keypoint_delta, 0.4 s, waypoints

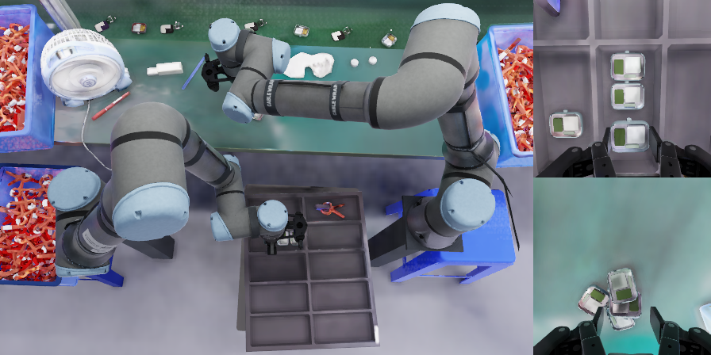R -43 1073 647, 16 98 8, -20 -5 98, 60. L 28 1261 231, 0 100 1, 3 1 -100, 49. Camera 1134, 1 95 32, 100 -1 0

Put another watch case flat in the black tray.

R506528498495502513497498503 L500526501500500513500500483
